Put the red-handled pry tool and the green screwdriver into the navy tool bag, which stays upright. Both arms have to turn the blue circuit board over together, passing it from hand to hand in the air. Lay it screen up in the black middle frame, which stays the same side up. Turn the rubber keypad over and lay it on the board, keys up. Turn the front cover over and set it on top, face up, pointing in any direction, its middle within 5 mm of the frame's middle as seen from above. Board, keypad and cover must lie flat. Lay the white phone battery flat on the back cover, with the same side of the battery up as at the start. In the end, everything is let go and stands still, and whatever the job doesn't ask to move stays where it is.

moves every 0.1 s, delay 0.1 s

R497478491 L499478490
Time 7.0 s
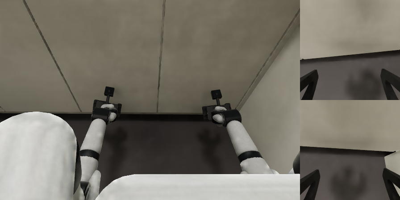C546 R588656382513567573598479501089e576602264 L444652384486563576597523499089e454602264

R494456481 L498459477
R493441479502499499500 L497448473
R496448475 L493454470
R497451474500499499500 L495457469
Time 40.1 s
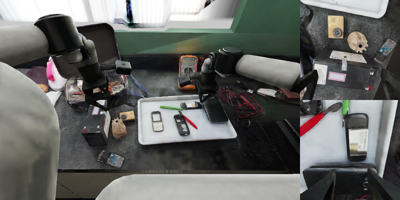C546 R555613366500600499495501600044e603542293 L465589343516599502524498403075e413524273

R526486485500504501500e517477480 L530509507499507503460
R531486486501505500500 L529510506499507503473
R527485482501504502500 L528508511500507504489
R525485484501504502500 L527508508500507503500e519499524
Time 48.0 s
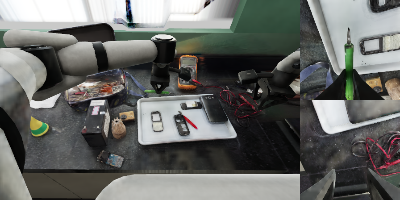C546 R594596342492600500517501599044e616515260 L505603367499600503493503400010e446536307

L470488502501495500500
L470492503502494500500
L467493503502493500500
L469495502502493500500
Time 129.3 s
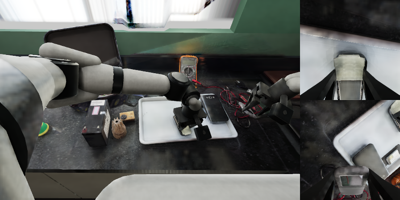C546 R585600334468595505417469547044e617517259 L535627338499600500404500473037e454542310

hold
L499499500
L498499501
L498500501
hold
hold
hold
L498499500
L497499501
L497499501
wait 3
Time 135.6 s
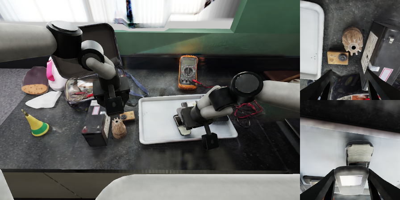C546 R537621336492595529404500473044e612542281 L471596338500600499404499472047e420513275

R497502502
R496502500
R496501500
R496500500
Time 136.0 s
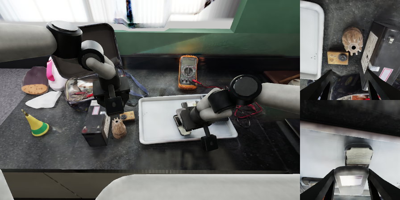C546 R537621337493595531404501473044e611542281 L471596338500600499404499472047e420513275

R496500500
R496500500
R496499500
R497499500
R498499500
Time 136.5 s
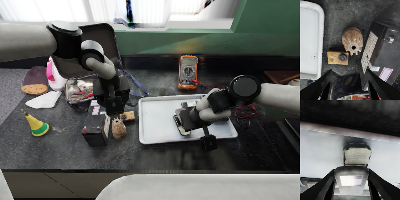C546 R537621337492595531404501473044e611542281 L471596338500600499404499472047e420513275

hold
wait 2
R498503498
R497506496
R497507494
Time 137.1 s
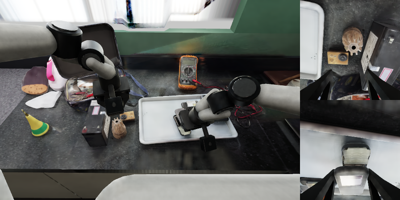C546 R536622337492595531404500473044e611543281 L471596338500600499404499472047e420513275

R498506495
R498505497
R497506496
R498505497
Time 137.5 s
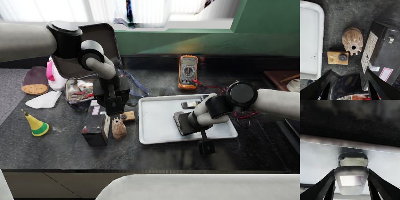C546 R535625335492595531404500473044e611544281 L471596338500600499404499472047e420513275

R499505498e498496503
R500502500e498494503
R501498503
R502498503
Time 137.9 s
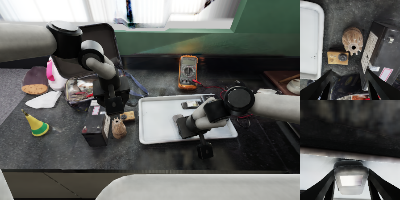C546 R534627334491595530404500473044e610544281 L471596338500600499404499472047e420513275

R501498503
R501499502
R501499502
R501499501
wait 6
R500499502500501500500
R500499503
R500499504
R499499503
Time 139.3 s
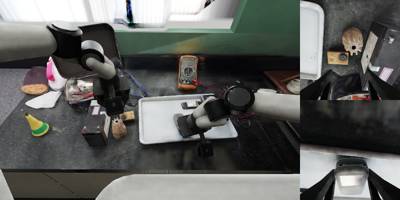C546 R535627335492595531404500474044e610544282 L471596338500600499404499472047e420513275

hold
hold
hold
R499500498
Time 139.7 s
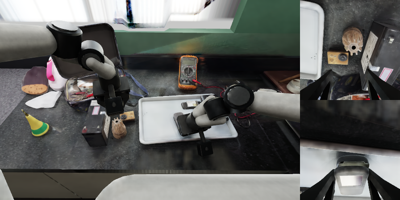C546 R535626336492595531403500474044e610544282 L471596338500600499404499472047e420513275

hold
hold
hold
R499500498
R499500497
R499500497
R500500498
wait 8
R500499500500500500514
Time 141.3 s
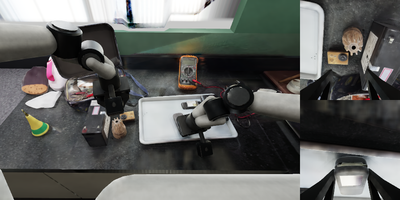C546 R535627335492595531403500474044e610545282 L471596338500600499404499472047e420513275

R500499500500500500513
R500500500500500500509
hold
hold
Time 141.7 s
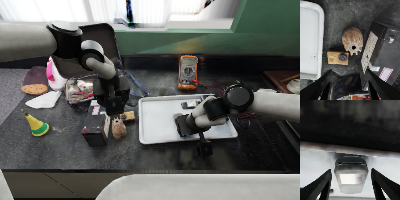C546 R534626335492595531404500474055e610544282 L471596338500600499404499472047e420513275

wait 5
R502489497 L500499500500500500540
R503478493 L500499500500500500540
R507468493501500499534 L500499500500500500528
R513466495501500499534 L501499500500500500508
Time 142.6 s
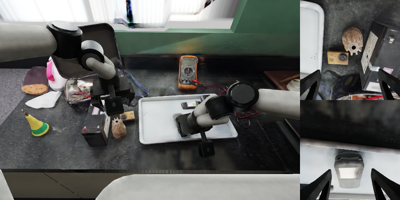C546 R535620333491595531404500474069e612539279 L471596338500600499404499472087e420513275

R518467496500500499521
R519469498
R516473499e501465484
R509484499e498474490
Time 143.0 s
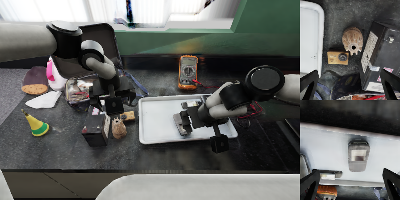C546 R541609331492595531404500474089e614529274 L471596338500600499404499472088e420513275

R509486501
R511487502
R510487499
R507487500
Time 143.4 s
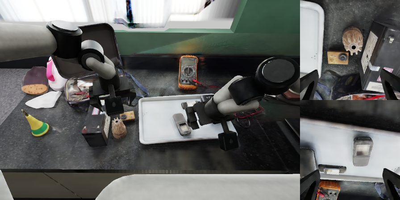C546 R545605331493595531403501475089e613522271 L471596338500600499404499472088e420513275

R504489499
R503491498e497485493
R503491498e496484493
R505490502
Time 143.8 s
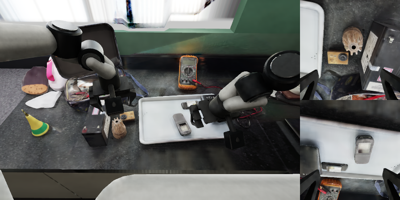C546 R546602329493595530404501474089e613518268 L471596338500600499404499472088e420513275

R504490503
R503494501
R502496501
R501497501
